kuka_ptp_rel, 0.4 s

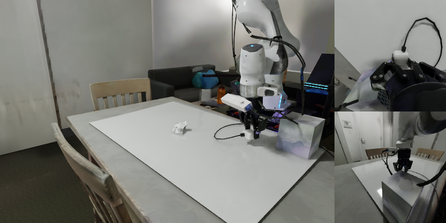R joints -24 27 42 -136 -24 146 -129, 430 185 51, -14 5 -99, -26 -96 -1, 46. Camera 1177 637 421, -55 -77 -32, -81 58 0

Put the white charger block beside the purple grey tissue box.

PTP_REL {A1 -3.37, A2 -3.47, A3 5.18, A4 -7.25, A5 -2.84, A6 2.53, A7 -9.31}
GRIP(6.3)
